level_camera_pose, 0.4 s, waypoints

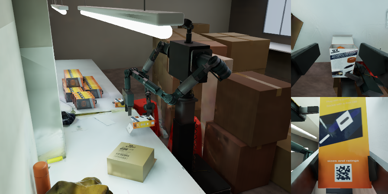R 18 817 1758, -17 0 -99, 0 100 0, 46. L -122 720 1670, 0 100 -1, -31 1 95, 73. Camera 921, 0 34 94, 100 0 0
R505704689483500401500600500046 L470680667500600499469501595073

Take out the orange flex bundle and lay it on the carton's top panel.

R504704689483500401500600500020 L467697669500600500470500595073
